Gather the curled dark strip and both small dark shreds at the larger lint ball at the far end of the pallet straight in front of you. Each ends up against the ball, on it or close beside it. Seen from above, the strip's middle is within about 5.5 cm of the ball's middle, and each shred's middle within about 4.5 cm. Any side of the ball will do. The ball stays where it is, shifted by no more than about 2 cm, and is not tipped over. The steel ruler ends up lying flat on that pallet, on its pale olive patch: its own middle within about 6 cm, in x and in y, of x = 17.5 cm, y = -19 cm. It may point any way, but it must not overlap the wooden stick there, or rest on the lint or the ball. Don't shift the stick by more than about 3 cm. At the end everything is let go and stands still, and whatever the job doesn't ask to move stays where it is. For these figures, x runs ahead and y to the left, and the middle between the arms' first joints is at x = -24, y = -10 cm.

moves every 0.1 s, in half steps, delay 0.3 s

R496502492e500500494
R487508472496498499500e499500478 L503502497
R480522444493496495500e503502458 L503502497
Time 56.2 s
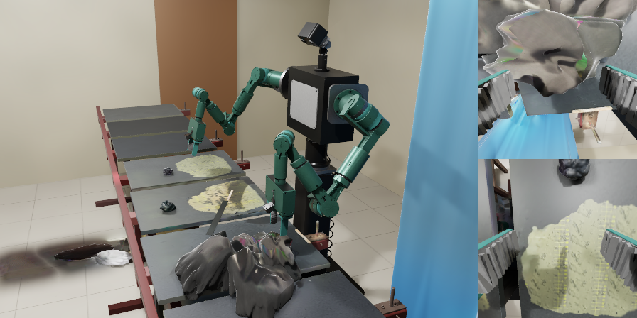C520 R438687790477597488463503593080e486665830 L536685586500600501468499595080e576663585

R475530418491496495500e502502437 L503502497
R475536395490492492500e504498420
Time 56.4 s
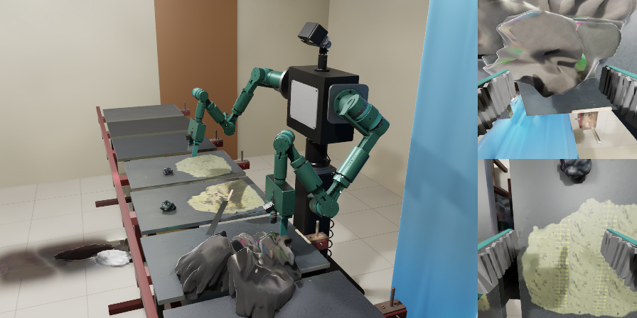C520 R437689785479597486462505593080e487666827 L536685586500600501468499595080e576663585

R480542375492486493500e506492408
R488546359495482496500e509488401
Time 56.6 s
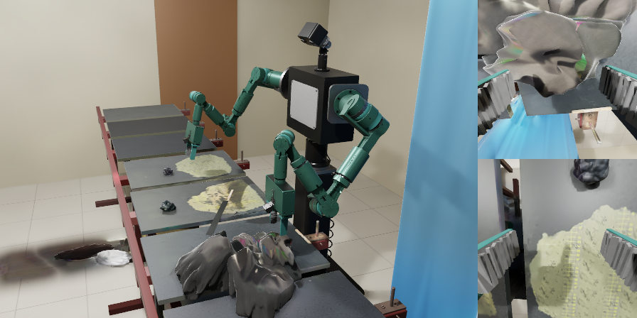C520 R435692779481597484461508592080e487666822 L536685586500600501468499595080e576663585

R500544351500478500500e511480395
R510538346504472501500e513472396
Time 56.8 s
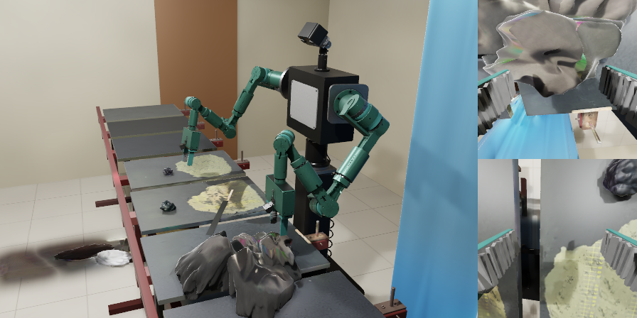C520 R433697765485597480457512589080e488665812 L536685586500600501468499595080e576663585

R520530349505468504500e516466399
R526520362505468508500e518466411
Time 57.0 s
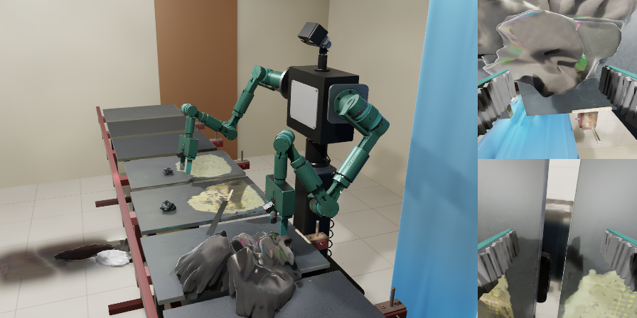C520 R433703749487597479450512586080e490664801 L536685586500600501468499595080e576663585

R531514377507470511500e520466424
R527506399506474513500e517468438
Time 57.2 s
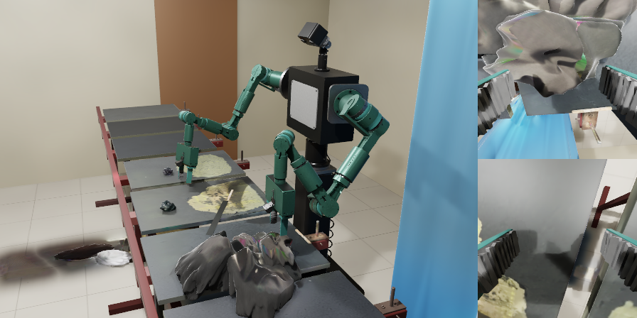C520 R435707733489597479439510579080e491660790 L536685586500600501468499595080e576663585

R521500427505478510500e512474455
R511498459502486505500e505484474
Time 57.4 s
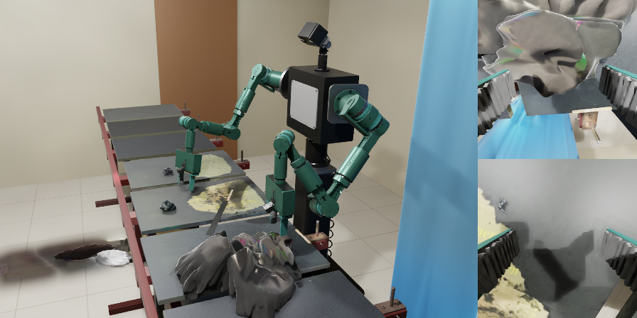C520 R440709716487597480428505570080e494656780 L536685586500600501468499595080e576663585

R500498487e502494490
R496496500
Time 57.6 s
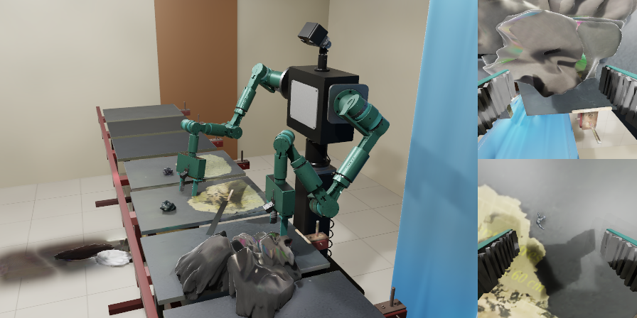C520 R442709710486597480424502565080e495654777 L536685586500600501468499595080e576663585

R495498502
R495498502
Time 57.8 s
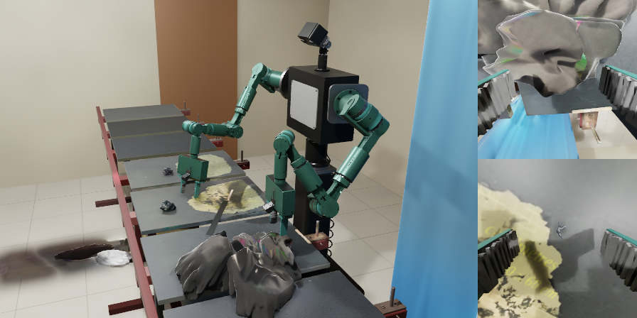C520 R443709708486597480422501563080e496653775 L536685586500600501468499595080e576663585

R495498502
R495498502
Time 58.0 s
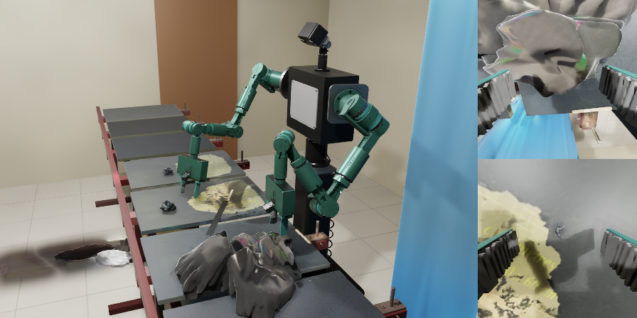C520 R443709708486597480422501563080e496653775 L536685586500600501468499595080e576663585

R496498500
hold
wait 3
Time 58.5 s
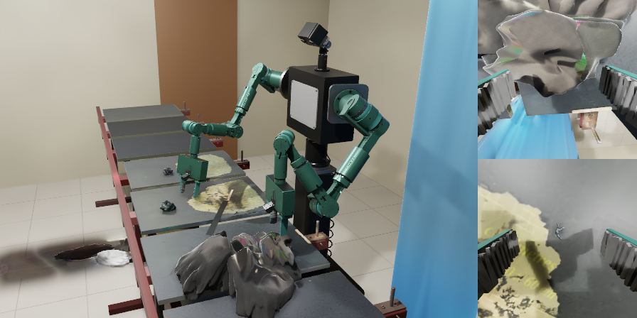C520 R443709708486597480422501563080e496653775 L536685586500600501468499595080e576663585

R500502500500500500460
R501506498500500500460
R501506498500500500462
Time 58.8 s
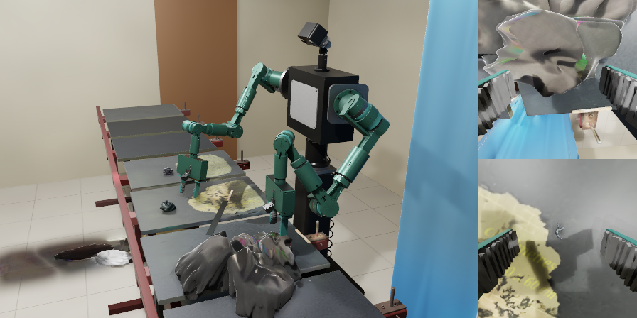C520 R442709708486597480422501563075e496653775 L536685586500600501468499595080e576663585

R500504500500502500474
R500504500500502500485
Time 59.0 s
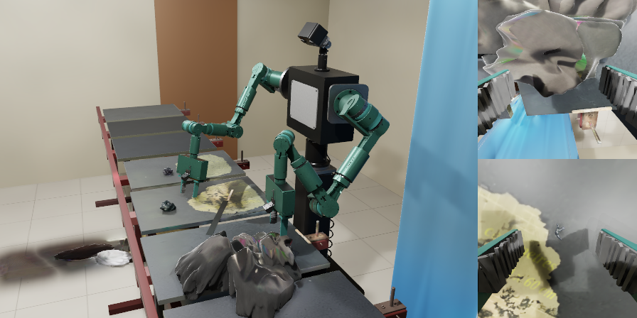C520 R442709708485597480422501563059e496653775 L536685586500600501468499595080e576663585

R501506498500500500495
R501506498e490500509
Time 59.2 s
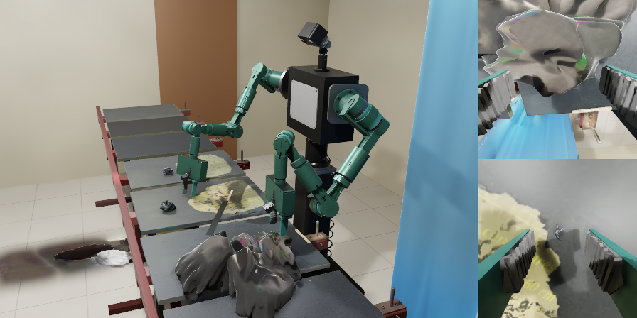C520 R442710708485597480423501563038e496653775 L536685586500600501468499595080e576663585

R500504500e488500508
R500504500
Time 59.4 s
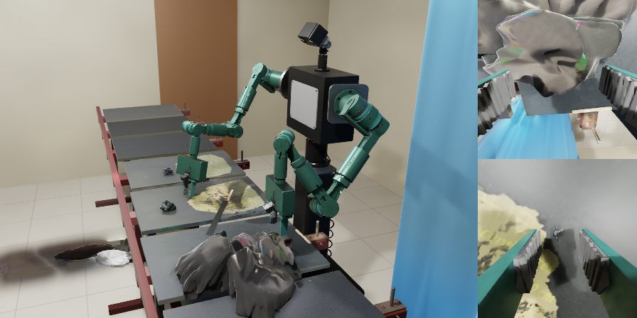C520 R442710708485597480423501563035e495653775 L536685586500600501468499595080e576663585

R499506497
R499506497
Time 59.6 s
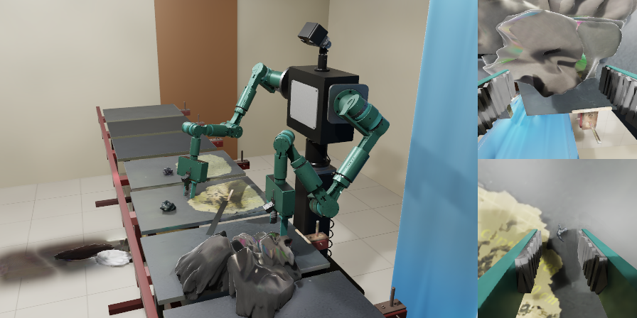C520 R443711708486597481423501563034e495653775 L536685586500600501468499595080e576663585

R500504500
hold
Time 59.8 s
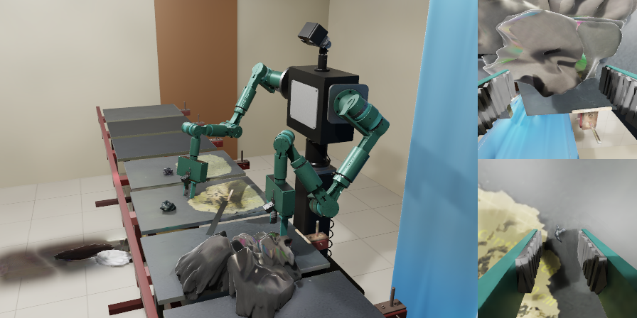C520 R442712708485597481423501563034e495653776 L536685586500600501468499595080e576663585

hold
hold
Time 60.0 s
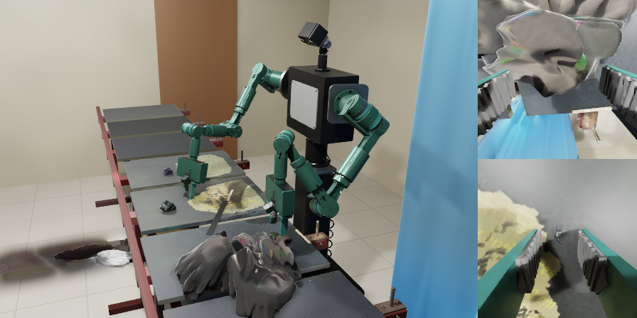C520 R442712708485597481423501563034e495653776 L536685586500600501468499595080e576663585

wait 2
R501506498
R500512500
R500508500500500500475
R500502500500500500475
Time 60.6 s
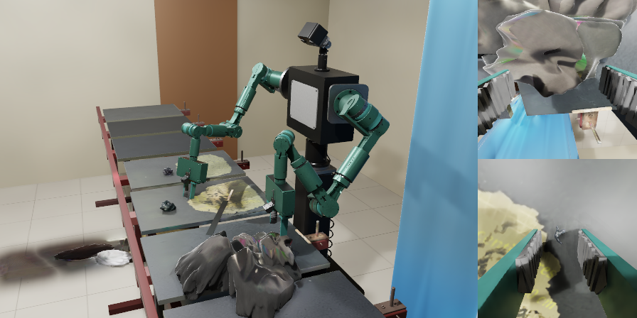C520 R442712708485597480423501563034e495653776 L536685586500600501468499595080e576663585

R500500500500500500485
R502500501500500500495
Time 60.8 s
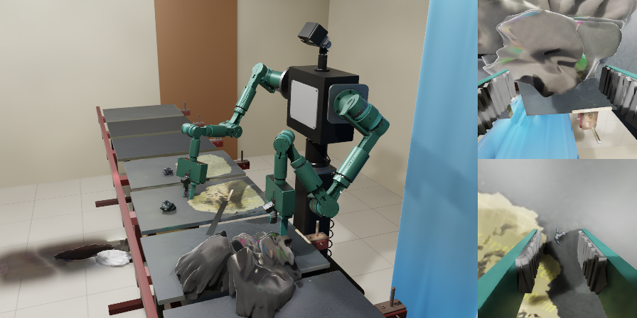C520 R441712708484597480423500564025e495653776 L536685586500600501468499595080e576663585

hold
hold
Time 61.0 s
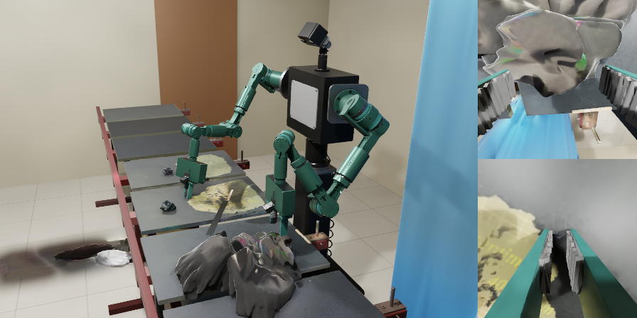C520 R441712707484597480423501564012e495653776 L536685586500600501468499595080e576663585

hold
hold
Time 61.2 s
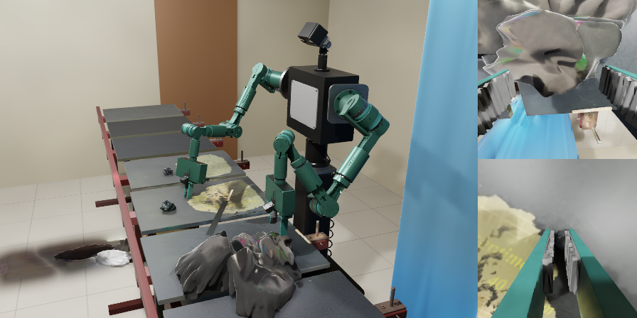C520 R441712708484597480423501564011e495653776 L536685586500600501468499595080e576663585

R500488500
R500476500
R498472499
R498472499
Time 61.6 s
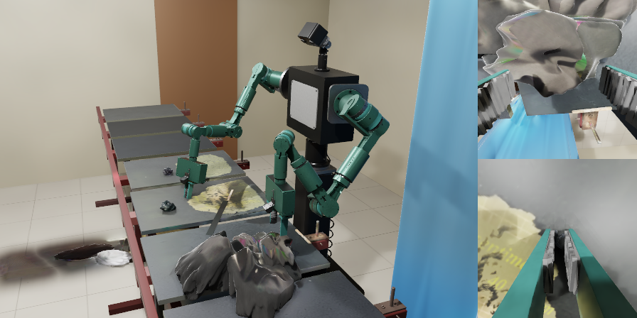C520 R442712708485597481423501564010e495653776 L536685586500600501468499595080e576663585

R500472500
R499474497
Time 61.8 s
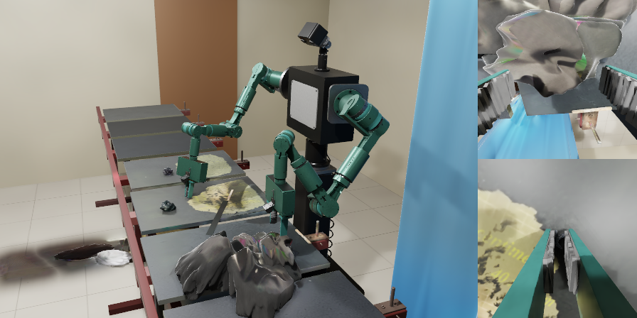C520 R442710708485597481423501564010e494653776 L536685586500600501468499595080e576663585

R499486497e488494504
R498494499e490496505
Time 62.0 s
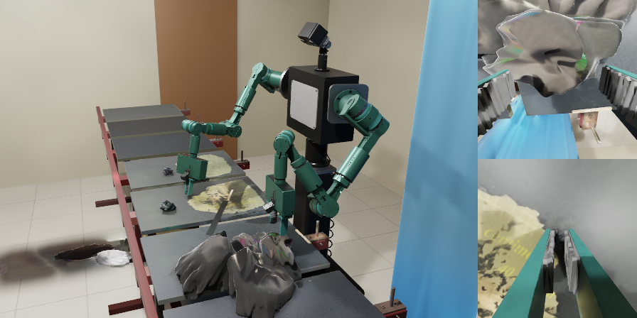C520 R442706708485597481423501564010e494652775 L536685586500600501468499595080e576663585

hold
hold
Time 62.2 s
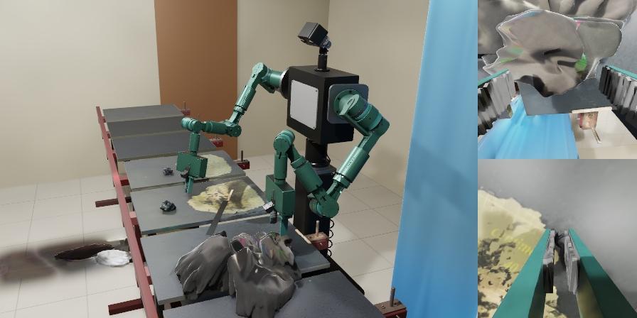C520 R443705707485597480423501563010e493651775 L536685586500600501468499595080e576663585

hold
R495498492499500502500e499496497
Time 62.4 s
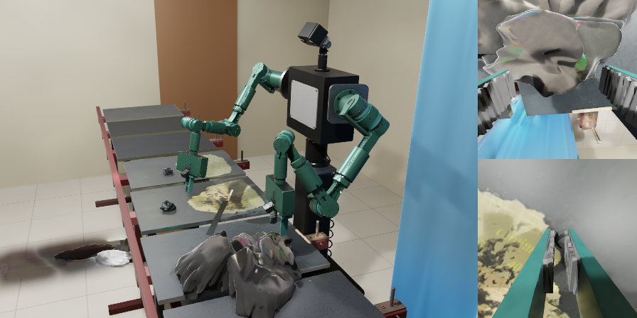C520 R442705708485597480423501563010e493651775 L536685586500600501468499595080e576663585

R479496471493498506500e495488490
R461492445488496510500e494480483
R451488426482496513500e490470475
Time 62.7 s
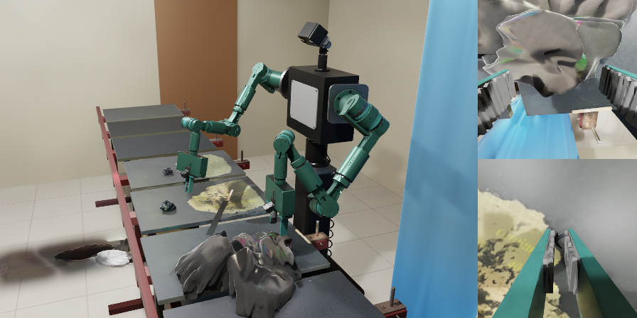C520 R441705706484597480423501563010e492651775 L536685586500600501468499595080e576663585

R445482413479498516500e489464472
R446478411479498518500e490460471
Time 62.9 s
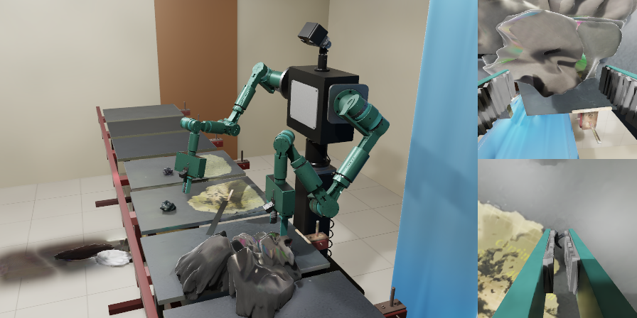C520 R438705702481595476422500562010e492649774 L536685586500600501468499595080e576663585

R452474416481496516500e491462473
R461474428484496515500e492464476
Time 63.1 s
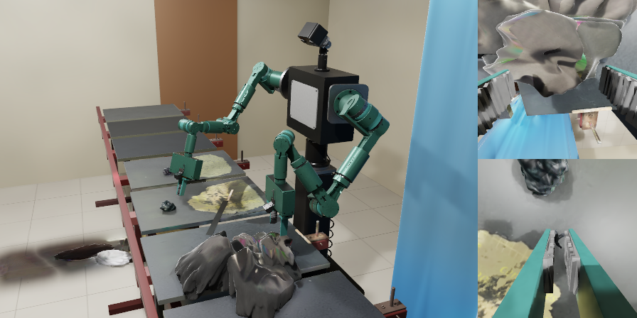C520 R431703693476592469421500562010e491645771 L536685586500600501468499595080e576663585

R470474444487498512500e496472483
R482484468491498507500e497484490
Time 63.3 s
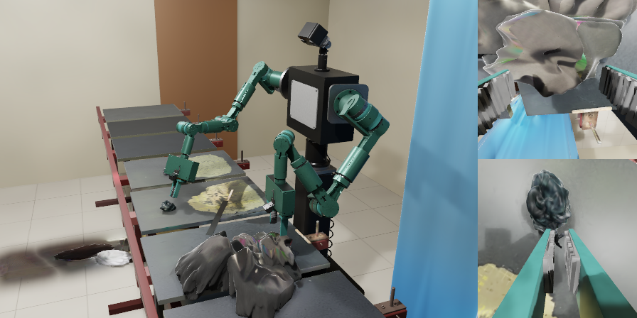C520 R425700682470587460420500560010e489640767 L536685586500600501468499595080e576663585

R494494487e501496498
hold
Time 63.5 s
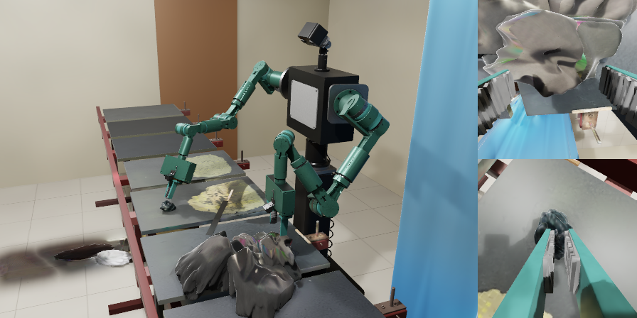C520 R423698677467584457420499560010e489638766 L536685586500600501468499595080e576663585

hold
hold
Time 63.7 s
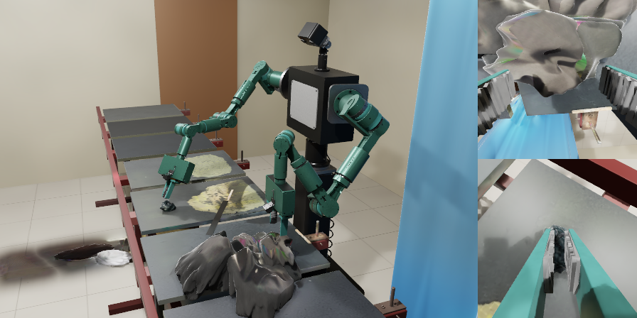C520 R422697675466583455420499559010e489637765 L536685586500600501468499595080e576663585

hold
R502508501
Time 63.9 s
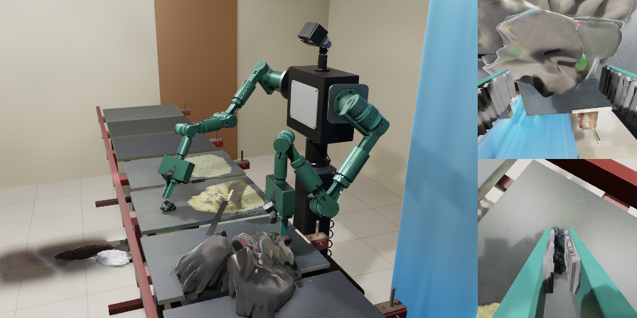C520 R422697675466583455420499559010e489637765 L536685586500600501468499595080e576663585

R504514501503500499500
R504516501
R504516501
R502512501
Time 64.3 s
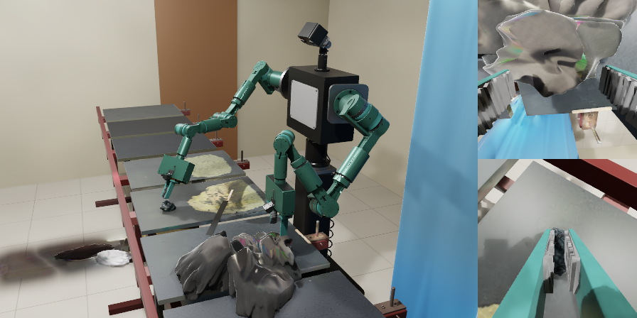C520 R422700676467583456419499559009e489637765 L536685586500600501468499595080e576663585

R502512501
R502510501501500498500
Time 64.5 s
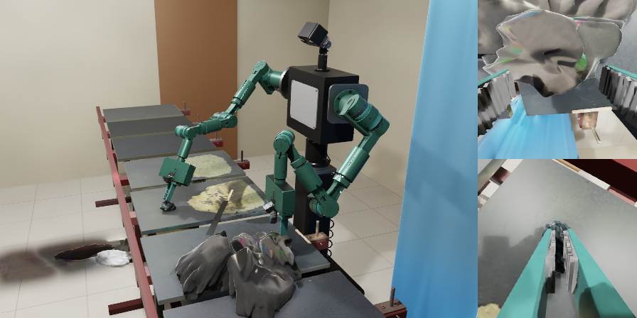C520 R422700676467583456419499559008e489637765 L536685586500600501468499595080e576663585

R502504501501500498508e490492505
R500500500500500500508e492496505
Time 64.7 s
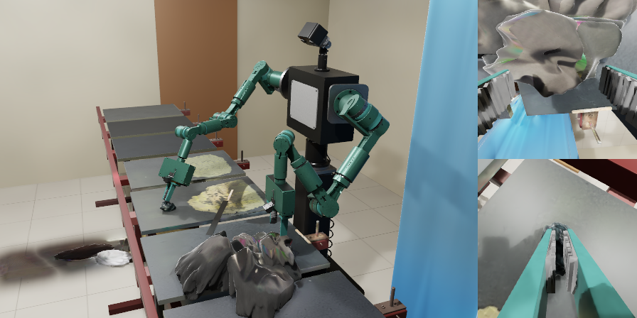C520 R422701675466583455420499559008e489637765 L536685586500600501468499595080e576663585

hold
hold
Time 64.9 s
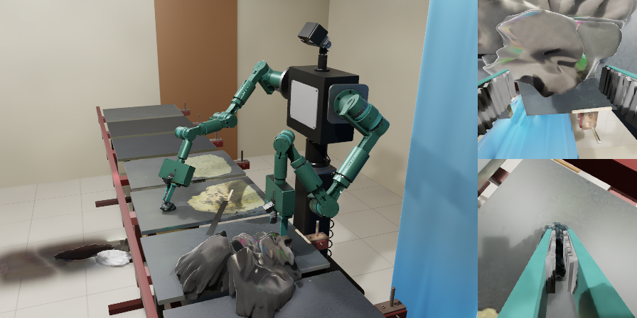C520 R423701675467583455419500559014e488636765 L536685586500600501468499595080e576663585

hold
hold
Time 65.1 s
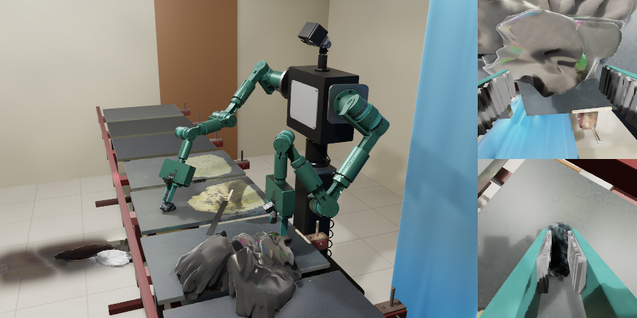C520 R423701675467583455419500559016e488636765 L536685586500600501468499595080e576663585

R500488500
R500476500
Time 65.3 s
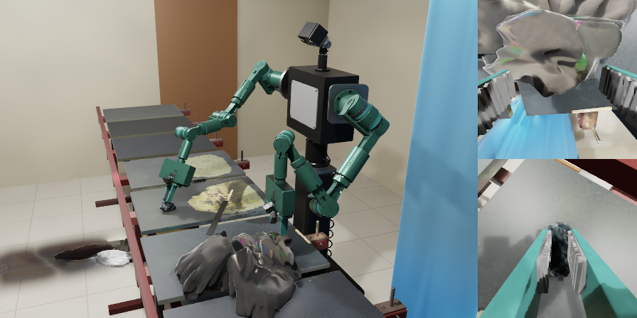C520 R423701675467583455419500559016e488636765 L536685586500600501468499595080e576663585

R500478500500502500509
R500480500500500500508
R500488500
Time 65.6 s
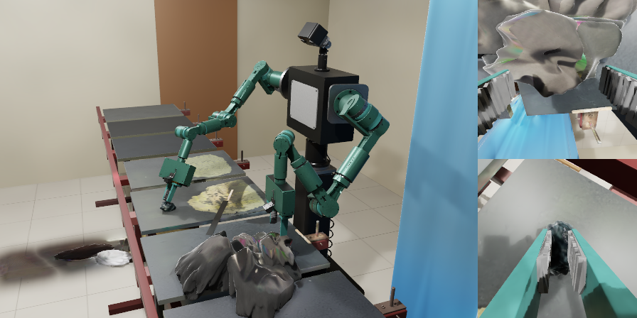C520 R423699675467583456419500559016e488636766 L536685586500600501468499595080e576663585

hold
hold
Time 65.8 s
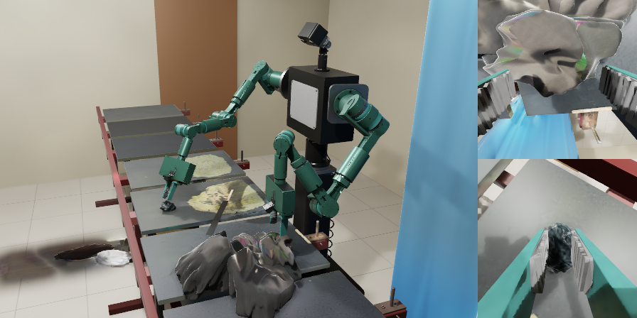C520 R423697675467584456419500559025e488636766 L536685586500600501468499595080e576663585

hold
R521506495503498497500e503498497
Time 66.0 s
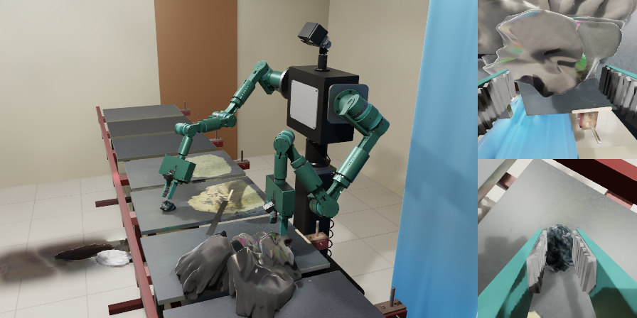C520 R423697675467584456419500559025e488636766 L536685586500600501468499595080e576663585

R578520486511490489500e509498493
R635534486519482484500e516502491
R670544497526478482500e521504489
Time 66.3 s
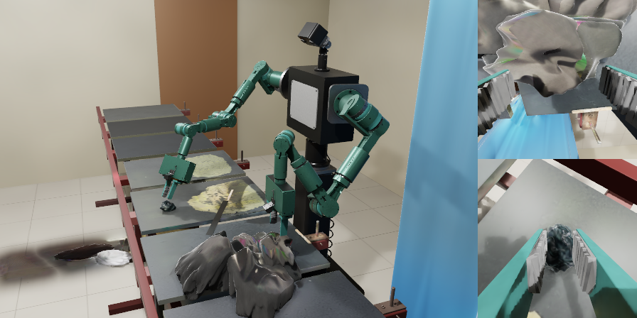C520 R424698676468584457419499559025e488636765 L536685586500600501468499595080e576663585

R669546516530478483500e521502489
R639536528528482487500e517500489
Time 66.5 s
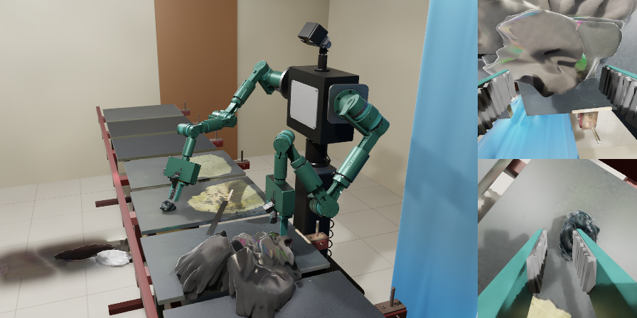C520 R439702674477589461416501554025e490636764 L536685586500600501468499595080e576663585

R583522523520490492500e512498492
R529508509507496498500e503498497
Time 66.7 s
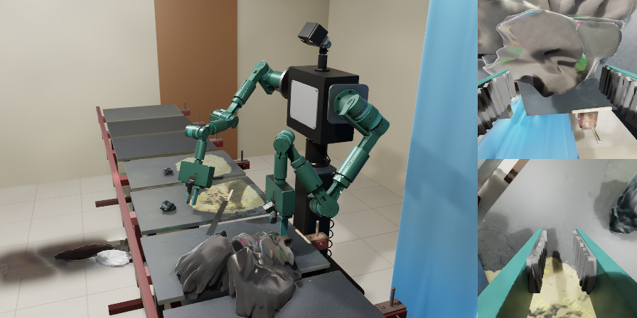C520 R458707676486594470411501546025e492637763 L536685586500600501468499595080e576663585

R504500501
hold
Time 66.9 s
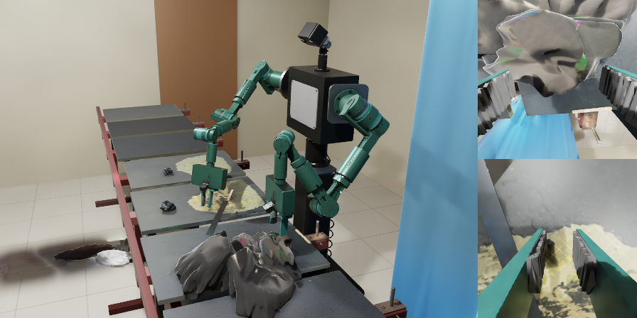C520 R469709678490597477409501542025e493637763 L536685586500600501468499595080e576663585

hold
hold
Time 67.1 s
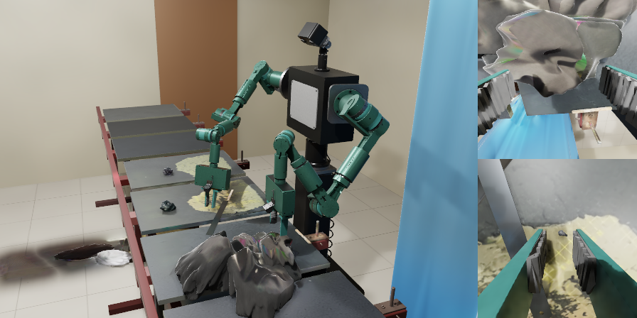C520 R469709678490597477409501542025e493636762 L536685586500600501468499595080e576663585

R500508500
R499514502
